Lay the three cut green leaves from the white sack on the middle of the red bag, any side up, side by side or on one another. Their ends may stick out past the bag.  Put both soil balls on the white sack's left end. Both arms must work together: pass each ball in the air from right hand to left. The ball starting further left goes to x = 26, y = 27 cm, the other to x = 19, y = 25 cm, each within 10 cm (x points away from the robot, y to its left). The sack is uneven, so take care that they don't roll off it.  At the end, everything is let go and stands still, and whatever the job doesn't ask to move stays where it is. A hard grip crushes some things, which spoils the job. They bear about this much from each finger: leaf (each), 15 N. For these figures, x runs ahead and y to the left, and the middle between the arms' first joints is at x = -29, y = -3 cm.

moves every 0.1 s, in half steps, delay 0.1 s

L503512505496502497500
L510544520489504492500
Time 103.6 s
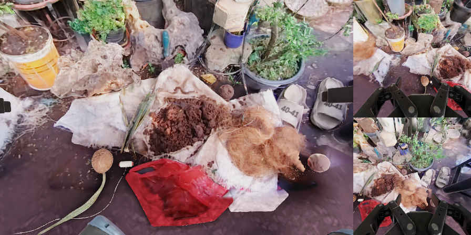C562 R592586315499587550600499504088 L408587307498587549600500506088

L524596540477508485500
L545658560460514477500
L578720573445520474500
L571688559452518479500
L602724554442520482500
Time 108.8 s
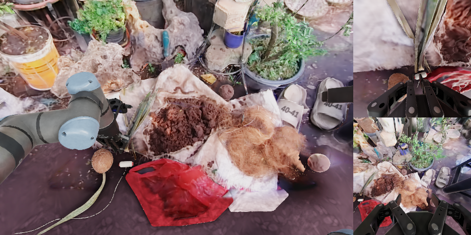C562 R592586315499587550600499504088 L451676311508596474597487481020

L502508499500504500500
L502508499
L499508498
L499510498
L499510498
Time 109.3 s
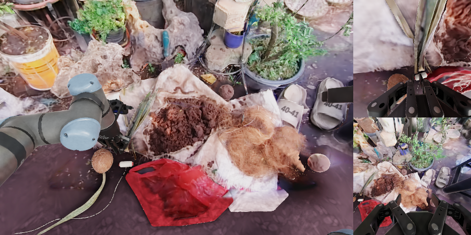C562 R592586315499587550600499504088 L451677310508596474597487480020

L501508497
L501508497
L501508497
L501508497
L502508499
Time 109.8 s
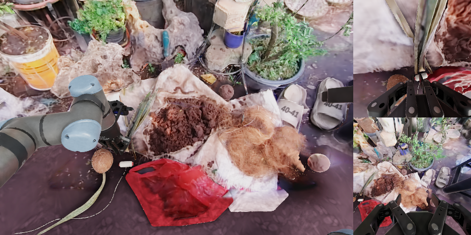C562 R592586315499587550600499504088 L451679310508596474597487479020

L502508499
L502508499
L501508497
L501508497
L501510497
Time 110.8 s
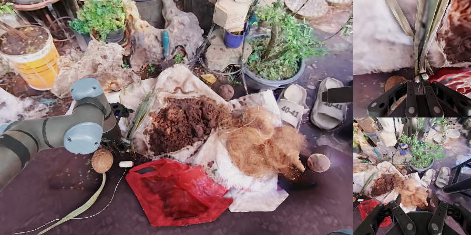C562 R592586315499587550600499504088 L451681309508596474597487479020

hold
hold
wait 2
L500500500500502500490
L500500500500502500490
L500500500500502500490
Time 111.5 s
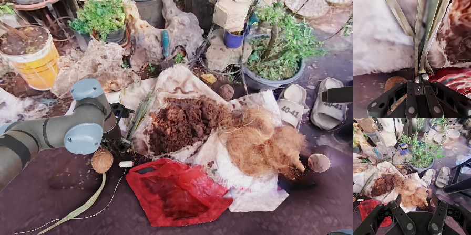C562 R592586315499587550600499504088 L451681309508596474597487479020

hold
hold
hold
hold
hold
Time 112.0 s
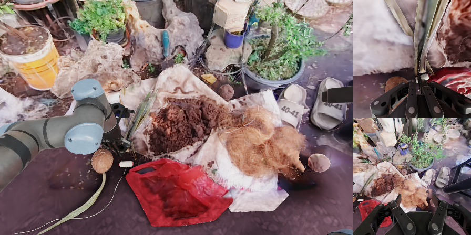C562 R592586315499587550600499504088 L451682309507596473597487478010

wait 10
L500500500500500500506
L500500500500500500506
L500500500500500500506
L500500500500500500506
hold
hold
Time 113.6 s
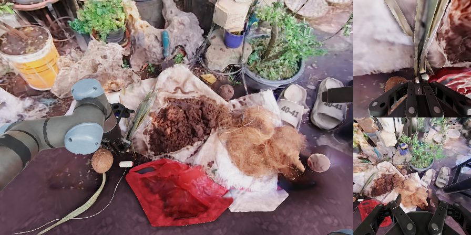C562 R592586315499587550600499504088 L451681309507596473597487478016

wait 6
L500500500500500500494
L500500500500500500494
L500500500500500500494
hold
hold
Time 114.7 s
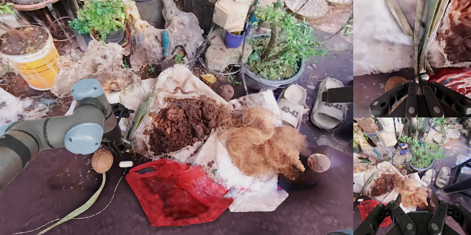C562 R592586315499587550600499504088 L451681309507596473597487478011

hold
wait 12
L500500500500500500506
L500500500500500500506
L500500500500500500506
L500500500500500500506
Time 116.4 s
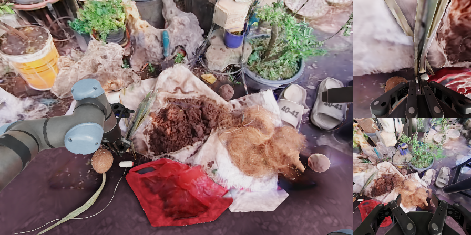C562 R592586315499587550600499504088 L451681309507596473597487478012

hold
hold
hold
hold
hold
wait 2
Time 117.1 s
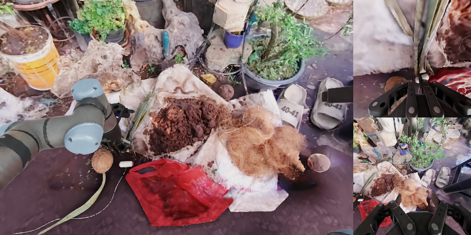C562 R592586315499587550600499504088 L451681309507596474597487478016

hold
L500500500500500500493
L500500500500500500493
L500500500500500500493
hold
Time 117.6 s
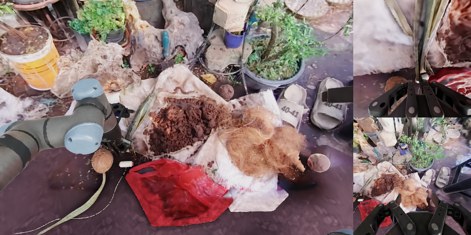C562 R592586315499587550600499504088 L451681309507596474597487478014

hold
hold
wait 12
L498480492
L497462484
L490432462
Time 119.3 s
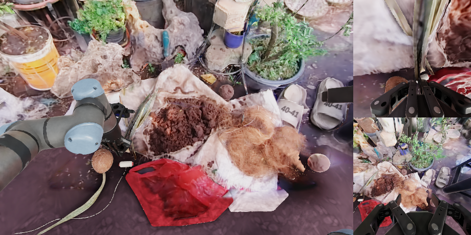C562 R592586315499587550600499504088 L451681309507596473597487478009

L484408445
L483400437
L483402433
L488428448
L491452464
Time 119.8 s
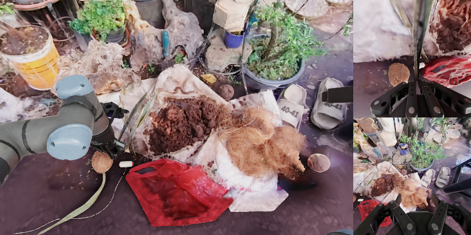C562 R592586315499587550600499504088 L449668302507596474597487478009

L494474478
L497488488
L496494493
L498498496
hold
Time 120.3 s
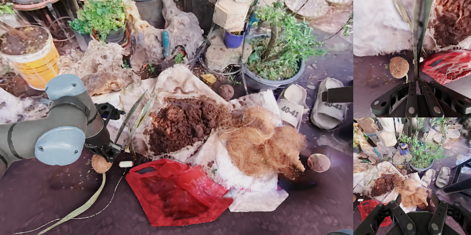C562 R592586315499587550600499504088 L448664299507596474597487478009

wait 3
L505496493500506500500
L508492485500514500500
L515488475500522500500
L518484469500528500500
L518482464500530500500
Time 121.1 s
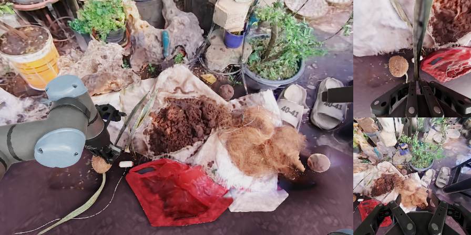C562 R592586315499587550600499504088 L449663297506596473596487474009

L520480463500532500500
L519480462500534500500
L521480461500534500500
L521482461500536500500
L521484461500536500500
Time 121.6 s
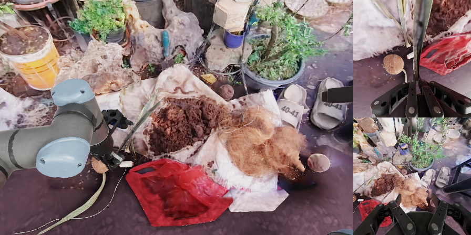C562 R592586315499587550600499504088 L452660291502596473590487458009

L521488461500536500500
L523490460500536500500
L523492460500536500500
L523496460500536500500
L523498460500536500500
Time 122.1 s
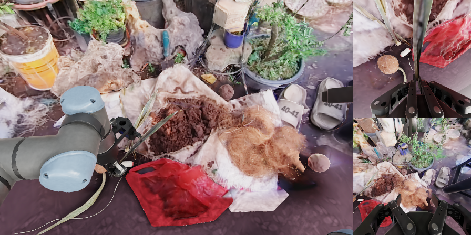C562 R592586315499587550600499504088 L455658285496596473581487442009

L522502458500536500500
L522506458500536500500
L522508458498536501500
L521512461500536500500
L522516463500536500500
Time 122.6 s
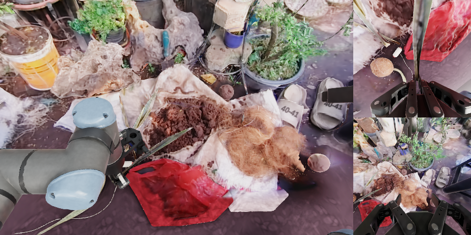C562 R592586315499587550600499504088 L458659279491596474569486428009

L520518463500534500500
L520520463500534500500
L520522463500534500500
L520524463500532500500
L519524466500532500500
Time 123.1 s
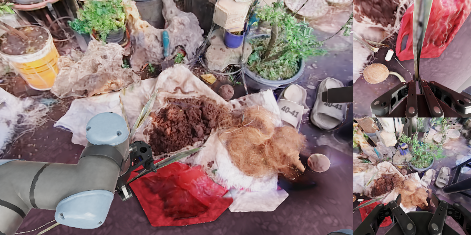C562 R592586315499587550600499504088 L461661273487596475555486417009

L519526466500530500500
L516530470500528500500
L515532472500526500500
L513536476500522500500
L513540480500520500500
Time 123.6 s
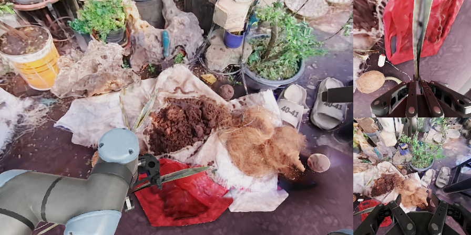C562 R592586315499587550600499504088 L463666269483596477541486410009

L508542485500514500500
L508544489500510500500
L505546493500506500500
L505546496
L504548498
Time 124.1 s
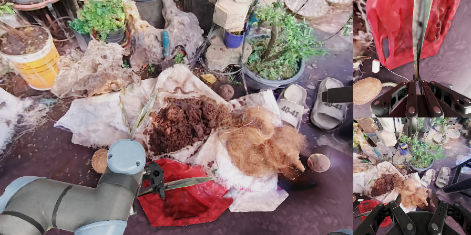C562 R592586315499587550600499504088 L465672266482596479535486407009

L502548499
L502546499
L500544500
L500538500
L500534500
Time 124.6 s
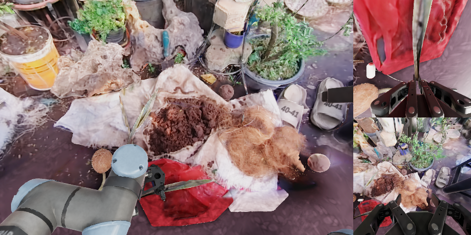C562 R592586315499587550600499504088 L465679266482596479535486407009

L500524500
L500516500
L500510500500500500510
L500506500500500500510
L500502500500500500510
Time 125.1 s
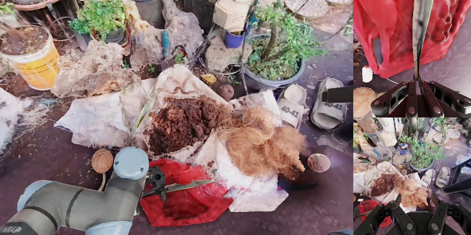C562 R592586315499587550600499504088 L465682266481596479534486407009

L500500500500500500510
hold
hold
hold
hold
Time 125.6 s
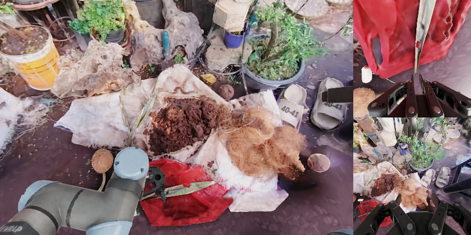C562 R592586315499587550600499504088 L465683266481596479534486407019

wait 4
L501500502
hold
L501482502
L501464502
L500432500500500500515
L500408500500500500515
L500402500500500500515
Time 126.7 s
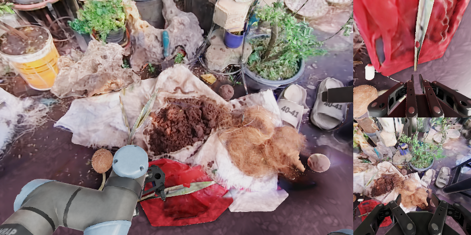C562 R592586315499587550600499504088 L465679266481596479534486407019

L502404499500500500515
L501430497500500500507
L501454497
L501476497
L501488497
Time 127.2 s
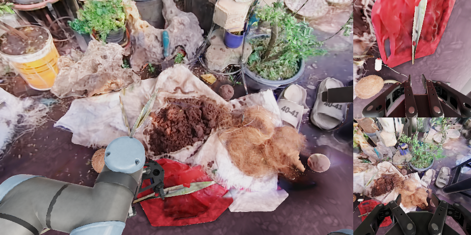C562 R592586315499587550600499504088 L465666266481596479534486407034

L500494500
L500498500
hold
hold
hold
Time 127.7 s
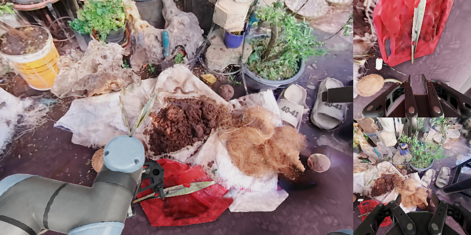C562 R592586315499587550600499504088 L465665266481596479534486407034

L501504506502496499500
L500506522505486502500
L497512548512472503500
L494516579521454506500
L490520607529436508500
L486526631536422509500
L481530647540410509500
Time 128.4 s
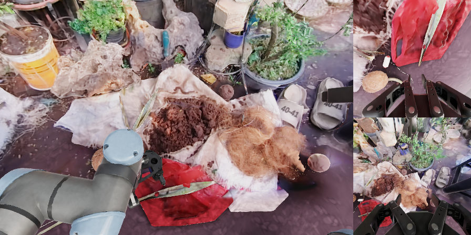C562 R592586315499587550600499504088 L464667275483597483550494414034

L476532656542404508500
L472534656544402508500
L468532649542404504500
L470530635538412504500
L470526612532426502500
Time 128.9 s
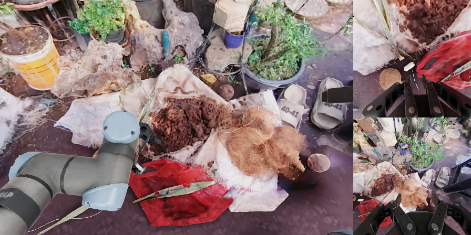C562 R592586315499587550600499504088 L461672297484599497584512448034

L477520585524444499500
L484512554515464499500
L489508532509478500500
L495504516504488500500
L497502508503494501500
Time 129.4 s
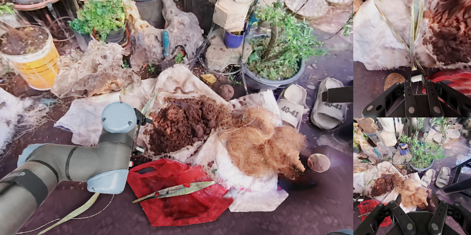C562 R592586315499587550600499504088 L458674309483599504595517474034

L497502504
hold
hold
hold
hold
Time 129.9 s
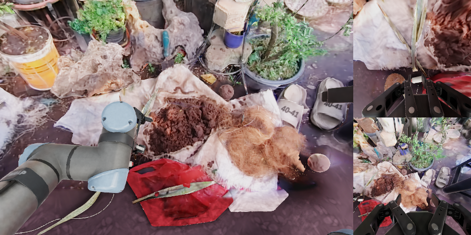C562 R592586315499587550600499504088 L458674310483598504596518477034

hold
L500502500500498500492
L500504500499498503492
L501506502500496504492
L499506503501494506490
L500506504501494506500
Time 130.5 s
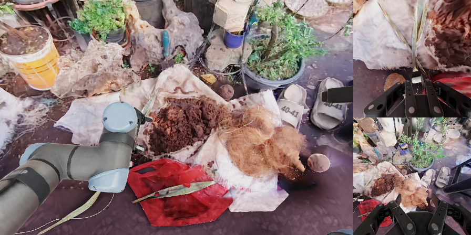C562 R592586315499587550600499504088 L458675310482598504596519478028

L500504504502492508500
L500504504502492508500
L500504504502492508500
L501506506502492508500
L501506506504492507500
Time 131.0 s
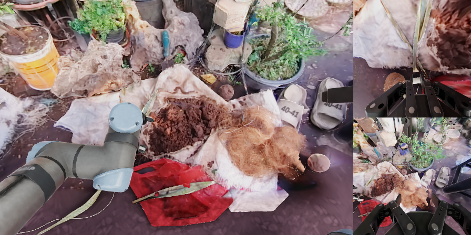C562 R592586315499587550600499504088 L458676310478597503596522482024

L501506506504494507500
L501506506503494505500
L501504506501494506500
L501504506501492506500
L500504504502492508500
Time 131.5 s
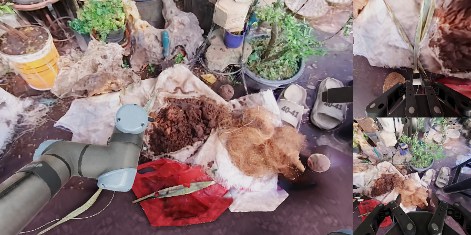C562 R592586315499587550600499504088 L457677310474597504595526485024

L500504504501494506500
L499504503502496504500
L499506503
L499506503
L499506503
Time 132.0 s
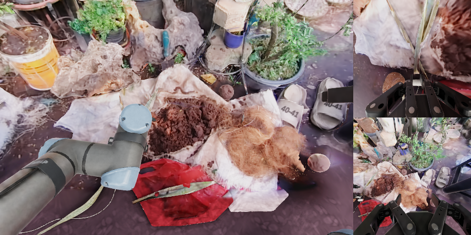C562 R592586315499587550600499504088 L457678311471596503595529488024

L498508501
L498508501
L498508501
L498508501
L498508501
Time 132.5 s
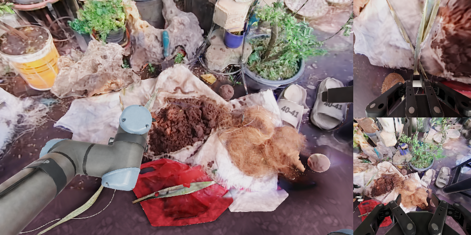C562 R592586315499587550600499504088 L457679311471596504595529489024

L497508499
L497508499
L497508499
L498508501
L498506501
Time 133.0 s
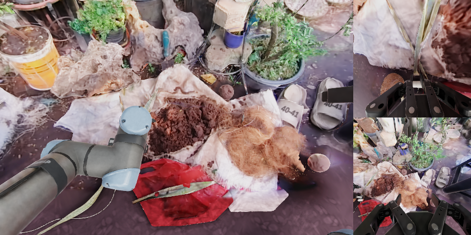C562 R592586315499587550600499504088 L457680311471596504595529489024

L498506501
L498504501
L498504501
L498504501
L498504501
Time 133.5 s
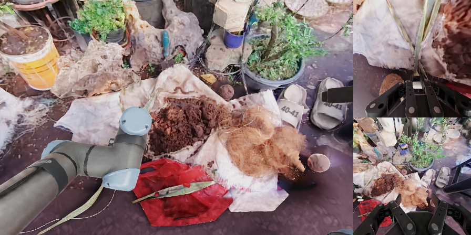C562 R592586315499587550600499504088 L457681311471596504595529489024

hold
hold
hold
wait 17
L500500500500500500495
L500500500500500500495
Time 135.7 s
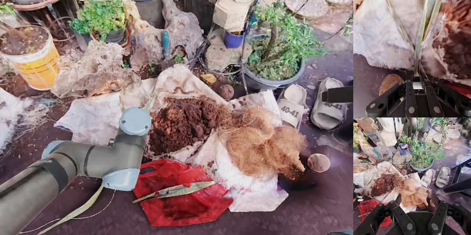C562 R592586315499587550600499504088 L456682311471596504595529488024

L500500500500500500495
hold
hold
hold
hold
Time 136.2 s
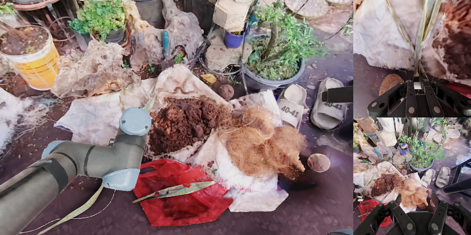C562 R592586315499587550600499504088 L456682311471596504595529488019

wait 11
L500500500500500500507
L500500500500500500507
L500500500500500500507
L500500500500500500507
hold
hold
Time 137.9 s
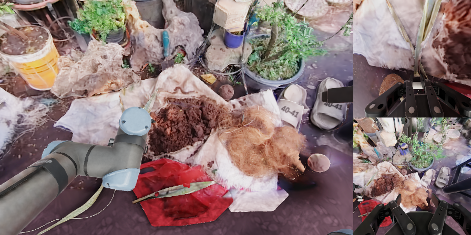C562 R592586315499587550600499504088 L456682311471596504595529488026

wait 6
L501500497
L500500496
L502500495499502503500
L501500493
L502502495
L500504496
L499506498
L499508498
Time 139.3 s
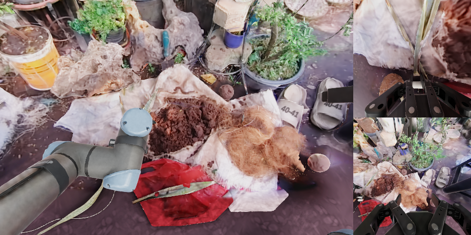C562 R592586315499587550600499504088 L457682310471596503595530488026

L497508499
L497508499
L497506499
L497506499
L498504501
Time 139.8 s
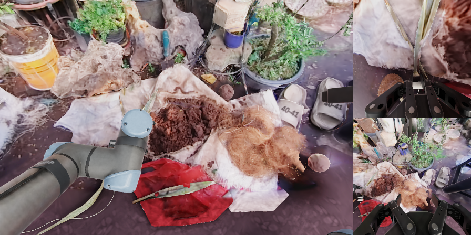C562 R592586315499587550600499504088 L456683310471596504595530488026

hold
hold
hold
hold
L500500500500500500493
